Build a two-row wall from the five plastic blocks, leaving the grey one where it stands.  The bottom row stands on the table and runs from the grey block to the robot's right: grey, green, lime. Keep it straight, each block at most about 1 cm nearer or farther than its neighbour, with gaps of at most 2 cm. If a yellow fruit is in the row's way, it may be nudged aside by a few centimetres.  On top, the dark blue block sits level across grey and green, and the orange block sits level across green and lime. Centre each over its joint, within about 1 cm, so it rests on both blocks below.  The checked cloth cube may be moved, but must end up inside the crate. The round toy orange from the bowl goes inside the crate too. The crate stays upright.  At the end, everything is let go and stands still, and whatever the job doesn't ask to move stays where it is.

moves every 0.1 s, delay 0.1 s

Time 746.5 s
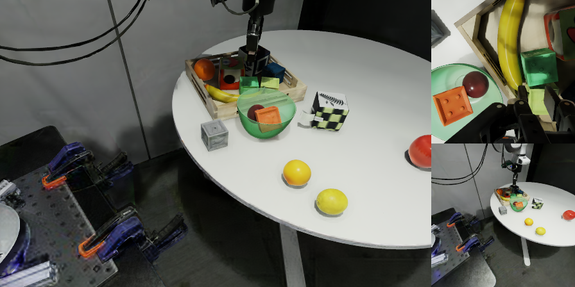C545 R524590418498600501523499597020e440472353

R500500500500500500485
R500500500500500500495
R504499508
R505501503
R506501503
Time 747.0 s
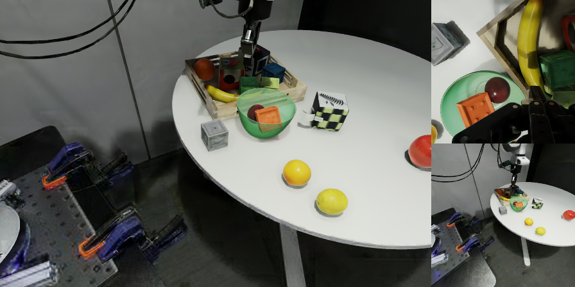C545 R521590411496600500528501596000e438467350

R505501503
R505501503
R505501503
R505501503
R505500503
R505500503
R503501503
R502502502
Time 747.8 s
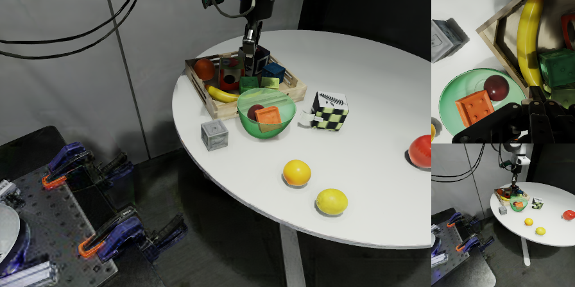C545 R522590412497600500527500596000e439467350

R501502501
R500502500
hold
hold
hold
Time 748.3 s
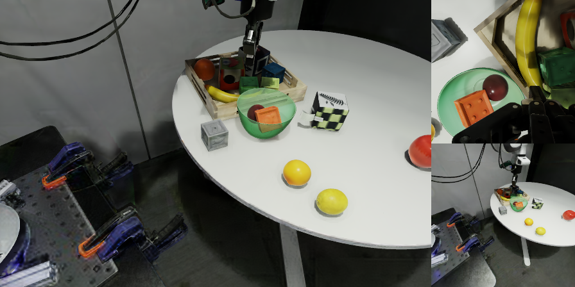C545 R522591412497600500528501596000e439468350

hold
R506496512500496500500
R513494523500493499500
R517500534500488498540
R518508536500484498540
R516515533500483499540
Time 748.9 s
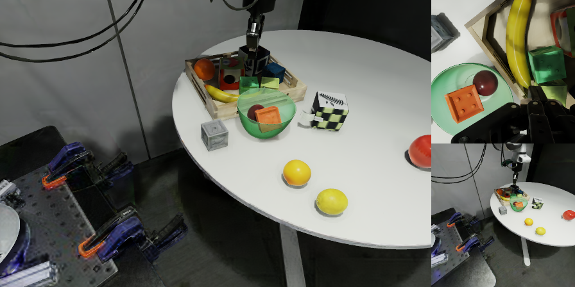C545 R524588417498600500525501597002e440469351

R513522525500485499540
R510523518500488499540
R507520513500490499540
R505516511501491500538
R504512510501492500528
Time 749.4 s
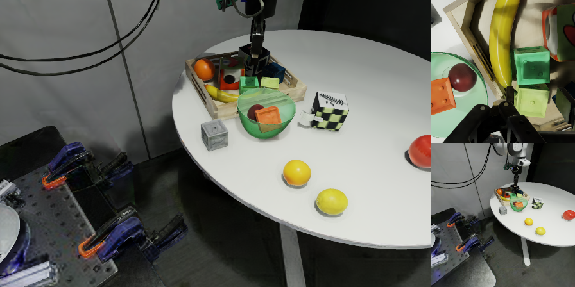C545 R527595425500600498512502599051e444479356

R504510508501492499519
R503509507501493499508
R503509508501493499500
R503509508502493499500
R503507507502494499500
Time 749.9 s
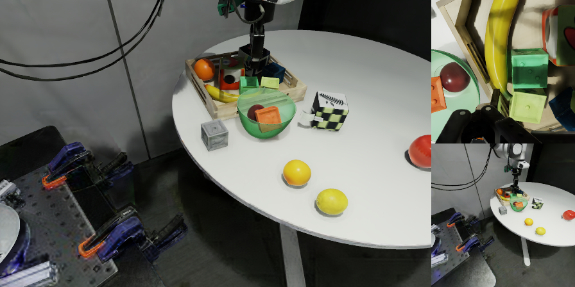C545 R527599427500600498506502600079e445482357

R504505505502495499500
R504503504502495499500
R504502504502496499500
R504501504502496499500
R503501504502496499500
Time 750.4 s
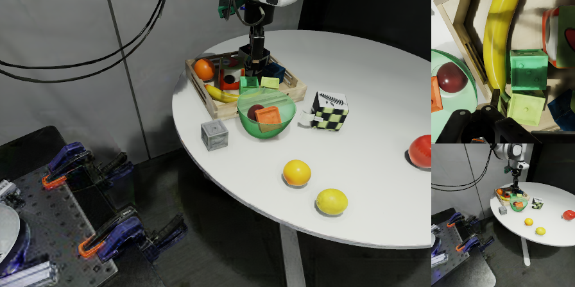C545 R527600428500600497505503600079e445484358

R503501504502497499500
R503502503
R502502502
R501501502
hold
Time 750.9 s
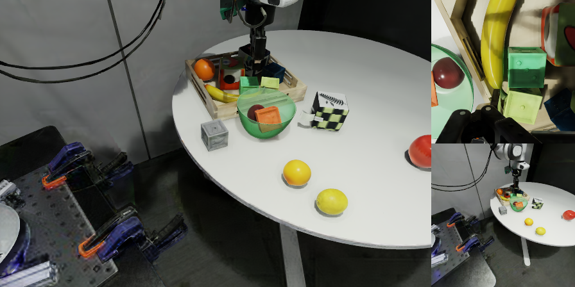C545 R528600428501600499502501600079e446484357

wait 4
R496506498
R493511496501501501500
R494519498
R496526499
R498528500
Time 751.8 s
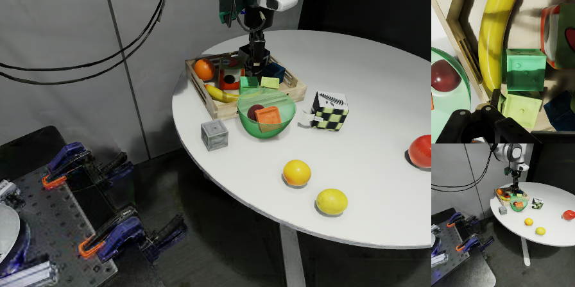C545 R528603429501600499502501600079e446485358

R499527500
R500521502
R500516503
R500512503
R500510502
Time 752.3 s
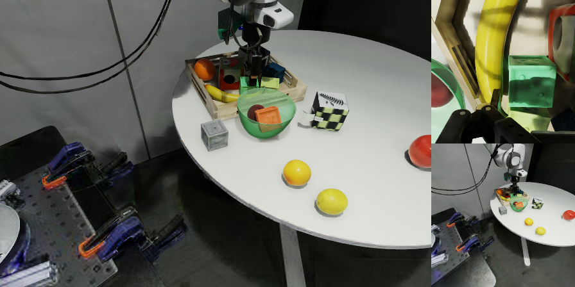C545 R527612428500600499502501600079e447490359

R500509502
R499509500
R498509500
R497508499
R497505499
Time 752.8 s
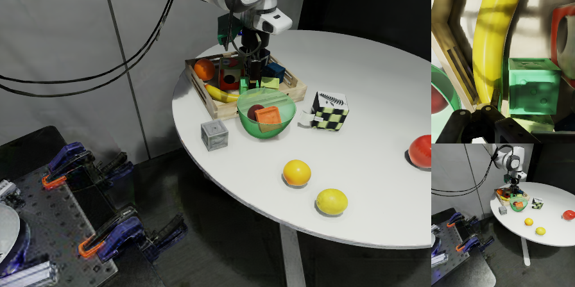C545 R527616428500600499502501600079e448492360

R498503499
R498501499
R498500500
R498500500
R498500500
R498500499
hold
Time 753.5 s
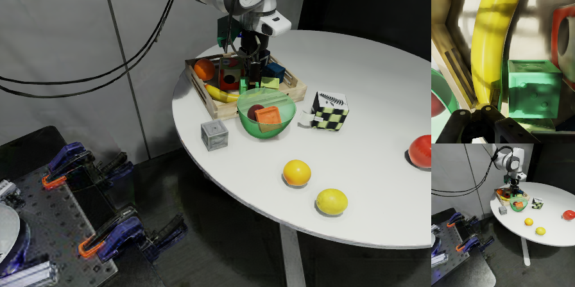C545 R527617428500600500502500600079e448492360

R499500498
R499500498
R499500498
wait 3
R499498500
R499498500
R499498500
R499498500
R499498500
R499498500
R499498500
hold
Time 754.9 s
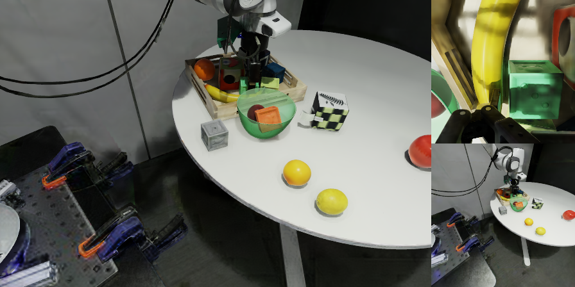C545 R527617428500600500502500600079e448492360

hold
hold
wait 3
R500500500500500501460
R500500500500500501460
R500500500500500501460
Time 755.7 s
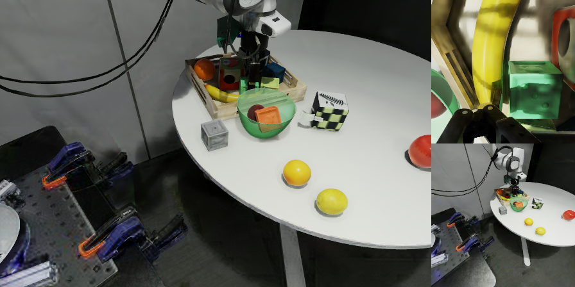C545 R526617428500600500502500600071e448492360

R500499500500500501460
R500499499500500501460
R500499497500500501460
R498490495500500501460
R496481493500500501460
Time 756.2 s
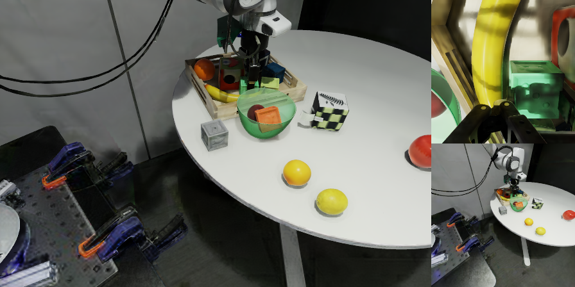C545 R527617428500600500502500600050e448491359

R495465493500500500460
R495453494
R493443491
R492438487
R490447476497504500490
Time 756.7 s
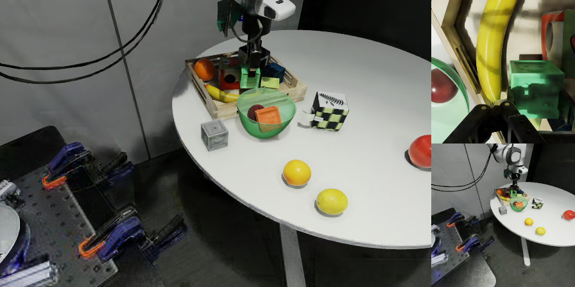C545 R526604428499600503503497600050e446483357

R489458467496508500490
R487475455495513499490
R486488447495516499490
R487495450496516499490
R488498451497516497490
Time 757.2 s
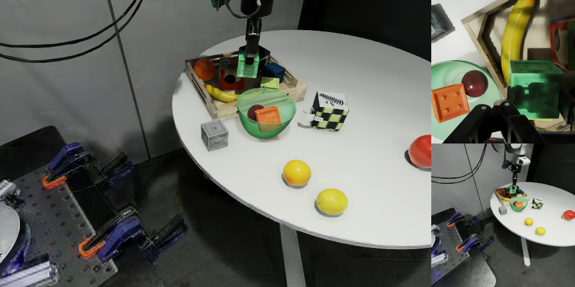C545 R522591418497600502512498599050e441470350

R489498451498516497490
R488498450498516496490
R490496461499513497490
R490495461499514497490
R491494460500515497490
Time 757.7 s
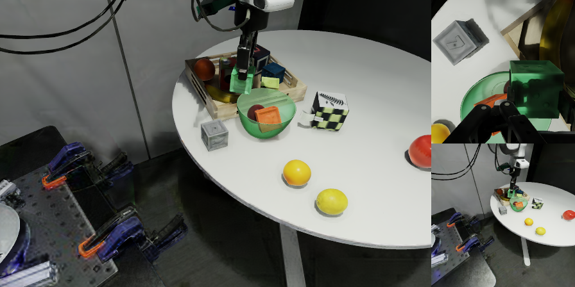C545 R518592401496600500527501596050e438461344

R491494455500516496490
R493494463500513496490
R492494462500513497490
R491493461500514497490
R492493456500516497490
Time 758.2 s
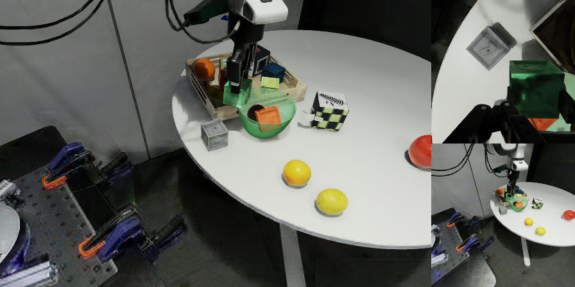C545 R514592386497600500540501592050e435455338

R494492464500514497490
R494490463500514497490
R495489461500515496490
R495488457499516496490
R497489467499512496490
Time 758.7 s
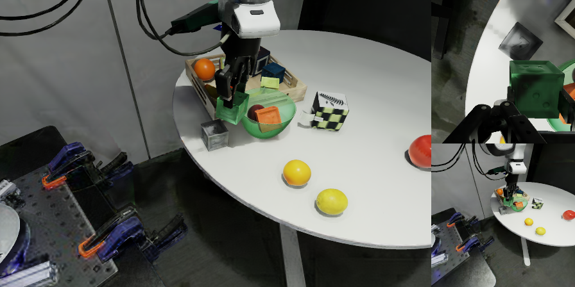C545 R510591371496600500554502584050e432449331

R502495468499512496490
R507502468500513496490
R513516480499515496490
R518528492499516497490
R519538503499515497490
